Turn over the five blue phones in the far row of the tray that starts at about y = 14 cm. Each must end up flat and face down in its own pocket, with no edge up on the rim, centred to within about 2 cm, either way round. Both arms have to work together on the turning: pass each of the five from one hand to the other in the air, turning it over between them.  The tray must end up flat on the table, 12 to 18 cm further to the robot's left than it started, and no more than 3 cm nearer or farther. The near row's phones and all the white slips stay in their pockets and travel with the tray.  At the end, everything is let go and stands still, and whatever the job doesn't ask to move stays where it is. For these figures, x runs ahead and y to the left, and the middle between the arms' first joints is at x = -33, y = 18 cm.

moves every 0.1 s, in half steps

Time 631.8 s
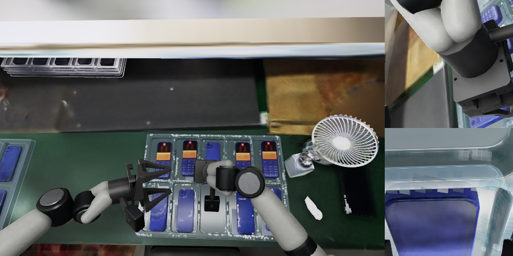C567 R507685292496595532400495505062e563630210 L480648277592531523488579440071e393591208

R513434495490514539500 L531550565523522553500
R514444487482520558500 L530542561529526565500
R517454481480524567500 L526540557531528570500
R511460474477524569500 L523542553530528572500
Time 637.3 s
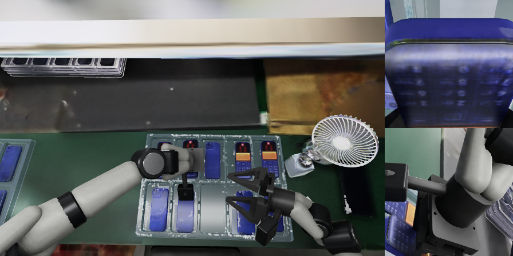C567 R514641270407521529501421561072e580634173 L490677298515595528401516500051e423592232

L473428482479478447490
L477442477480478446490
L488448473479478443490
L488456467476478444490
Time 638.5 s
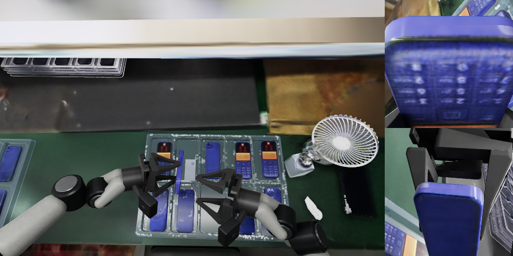C567 R496642270407522528500421562072e574640175 L484651283591534522483581443051e397596212

R459494504 L497474477488490471490
R473492502 L498482480493496482490
R489496504 L500484489498498490490
R495496502 L502490496
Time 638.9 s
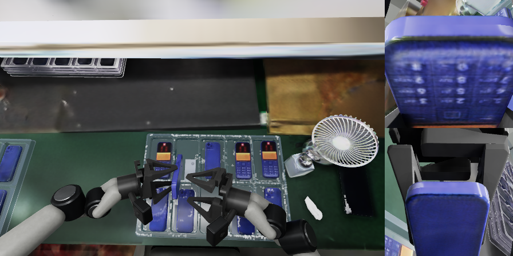C567 R490641270407522529500421561072e571642176 L484648279594522525498579438051e395598209

R496498500 L503490499
L503492499
L503492499
L502494501
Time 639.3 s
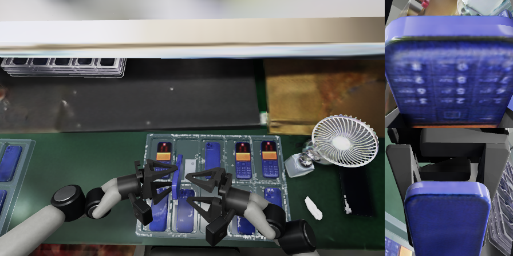C567 R490641270407522529501421561072e571642176 L484648279595521525498579438051e395597209

L502494501
L500496500
hold
hold
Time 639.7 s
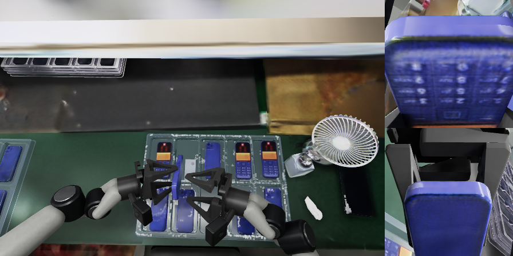C567 R490641270407522529501421561072e571642176 L484648279595521525499579438051e395597209

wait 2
R495502502
R489502504
R476504509
R468506514501502498500
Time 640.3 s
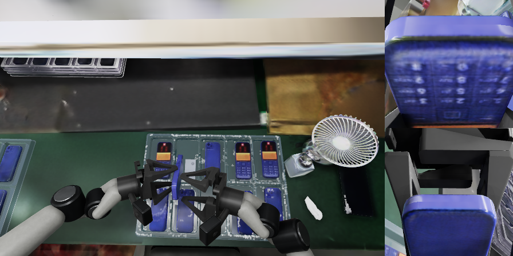C567 R486641271407522529500421561072e569643177 L484648279595521525499579438051e395597209

R474504510
R486500507
R496502505499500497471
R498502504499500497471
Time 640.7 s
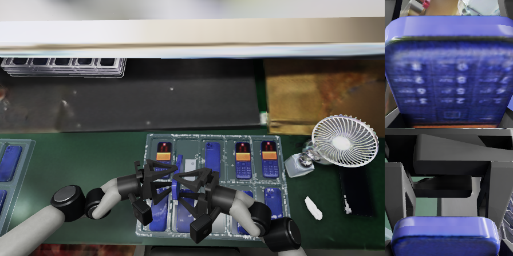C567 R482641272407522529500421561055e567644179 L484648279595521525499579438051e395597209

R501502503499500497484
R501504503500500500492
R503504503500500500492
R502502501500500500492
R504504502
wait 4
L502500501500500500521
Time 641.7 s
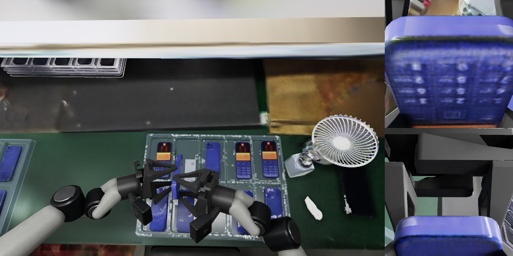C567 R482642272407522529500421561051e567644179 L484648279594521525499579438054e395597209

L502500501500500500521
L500500500500500500515
R498494499
R498496499
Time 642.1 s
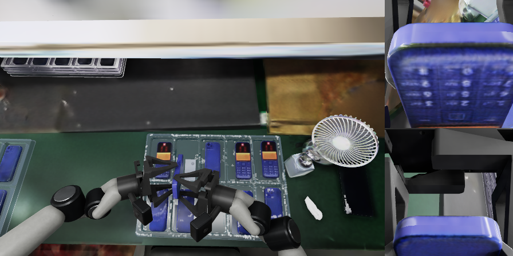C567 R483643272407523529500421562051e567644179 L484648279594521525499579438071e395597209

R498496499
hold
L491500501
L482500501
R499502506501498492490 L455498498
R501506513504496486490 L432496497
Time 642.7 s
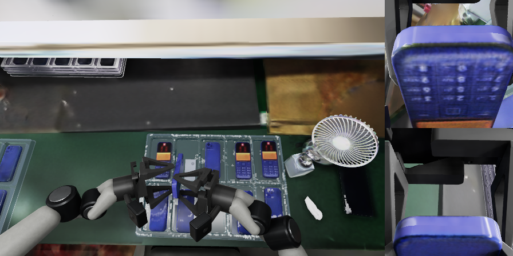C567 R483642273408524529498420560051e568643181 L480646277595520524499579439071e394595208

R503516523509490469490 L405494492498494504500
R505530524513484455490 L396486484497494501500
R504530526518480442490 L407480479
R506532527521478435490 L421480481
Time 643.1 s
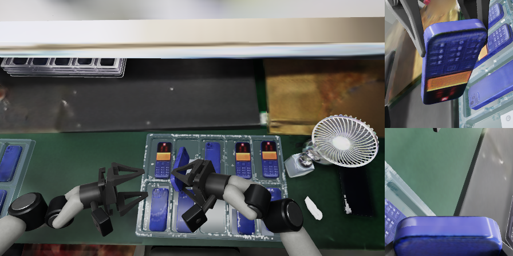C567 R483648277418552523464421550051e570637192 L463644273595521525499578438071e389589202

R508538527521476435490 L446484488
R509542530519478434490 L463488495
R508546532519478434490 L480494500
R504542530521476437490 L489496504
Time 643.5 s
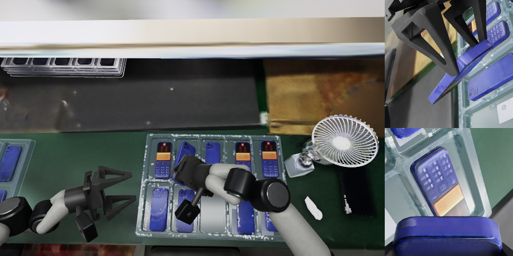C567 R485657282443579521428439533051e570630204 L458642271594521525499578438071e388586200

R505546533521478435490 L494498504
R504548530521478435490e456482551 L492498503
R503552529521478437490e451486549 L492498503
R504560532520478439490 L494498504
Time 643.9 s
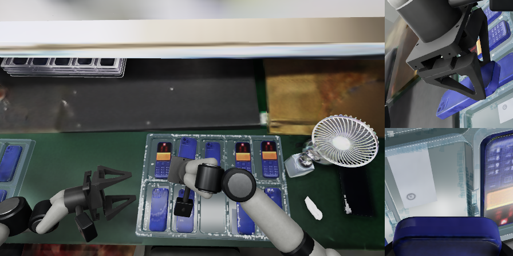C567 R487671288486595529402482510051e561626215 L458642272594521525499578438071e388585200

R503572529513484454490 L494500504
R500580530509490469490 L497500503
R499566517504496486490
R495542507
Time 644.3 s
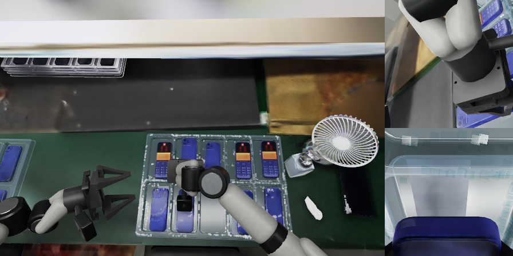C567 R488685293503594534400501504051e553626219 L457642272594521526500578438071e388585200

R490516502
R498508499
R498504499
R498504499
R498504499
R499504497
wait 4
R499506497
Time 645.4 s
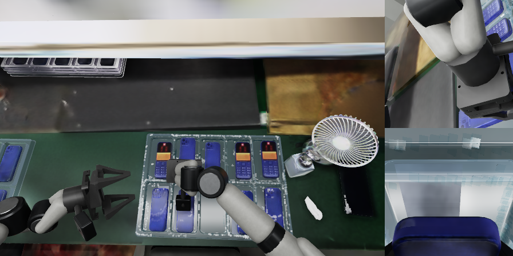C567 R487686293502594535400501504051e552626219 L457642272594521526500578438071e388585200

R498510495
R498516495
R498520495
R499520497
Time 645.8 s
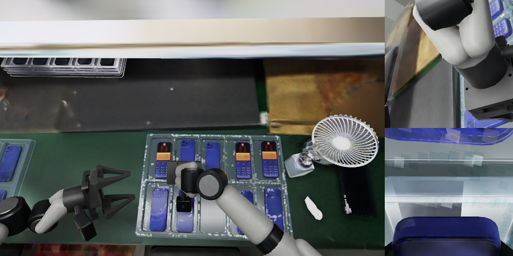C567 R487689293502594534400501503051e552627218 L457642272594521526500578438071e388585200

R498518499
R498512499
R498510499
R498506499500500500514
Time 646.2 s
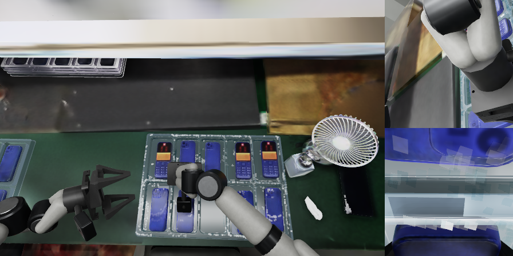C567 R487692292502594534400501503052e551628218 L457642272594521526500578438071e388585200

R497502501500500500512
R497500501500500500509
hold
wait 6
R500482500 L504508511501500503500
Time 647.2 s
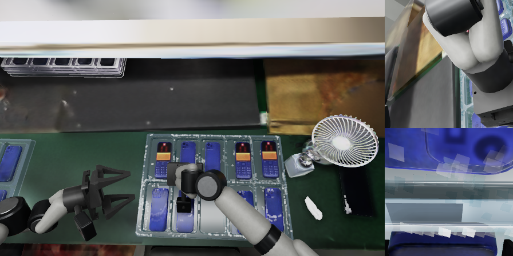C567 R487692292502594534400501503062e551628218 L457642272594521526500578438071e388586200

R500466500 L510516522
R501442498498504510500 L520536544508508523500
R506434496496506515500 L533556555513516540500
R515438496490516539500 L533558560521522557500
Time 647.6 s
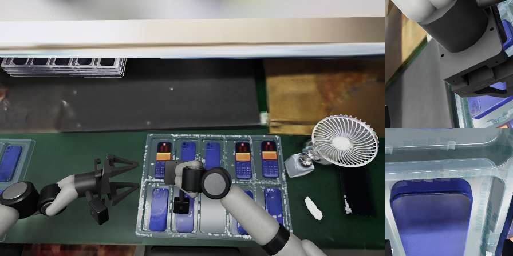C567 R485681291492595531401489506062e555627217 L459650281590537522481580444071e391590206

R512446488483522560500 L530552556527528568500
R518456479477524569500 L524552550529530575500
R513466471474524570500e538538438 L520550550529528575500
R509460469476524570510e527544431 L520550544529528575500
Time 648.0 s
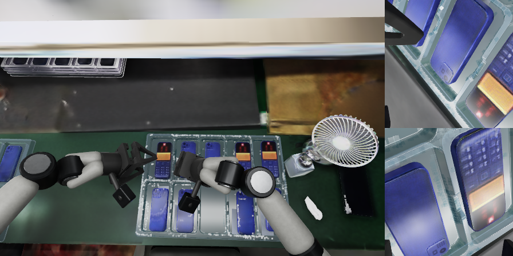C567 R487669288451584523420446527064e564631207 L462661291564575517432565468071e398590215

R508456466476524570510 L519554537529528575500
R509454463476522570506 L517552531529528574500
R511452464476522570500 L520546528529528574500
R515448461476524570500 L520550528526528570500
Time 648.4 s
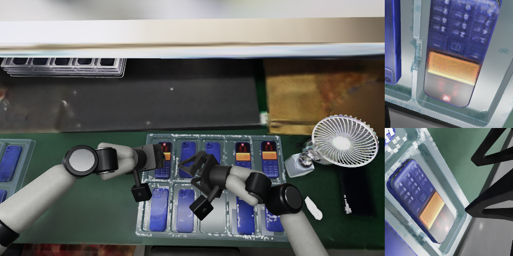C567 R488659283421557521456423546071e568637196 L462673296526594524405529490071e405590221

R514442456476524570500e495542411 L520556528526528566500
R517440451480518557500e498534414 L515558522517514538500
R517438446484514543500 L510558513507504514500
R511450459492506523500 L501542509
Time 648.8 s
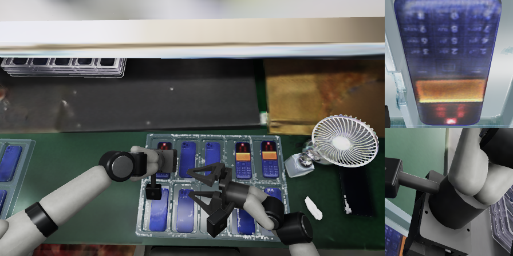C567 R491644273407523528499420561071e568644179 L465685300501594533400500504071e414595227

R511470474497502507500 L501528503
R507488488 L506510502
R503496493 L507502503
L504502502
